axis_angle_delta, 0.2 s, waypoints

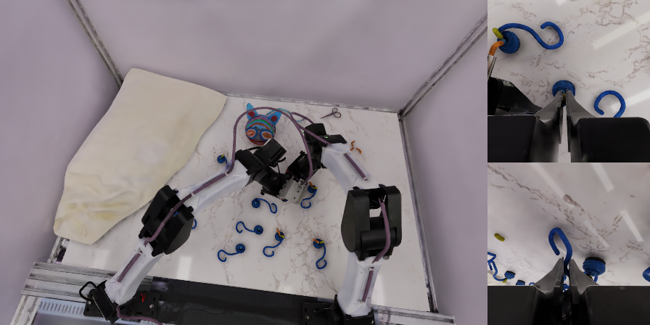R 394 -158 31, 3 30 -95, -65 -72 -25, 6. L 343 -153 43, -24 -70 -67, -87 47 -18, 3. Camera 54 -30 864, 44 2 -90, 6 -100 1

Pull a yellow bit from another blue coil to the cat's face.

right position: 0.2 -0.1 0.0; rotation: -0.39 -0.92 0.03 1.0; gripper: 0.0
left position: 0.0 0.0 2.1; rotation: 0.30 -0.95 -0.07 0.4; gripper: 0.0
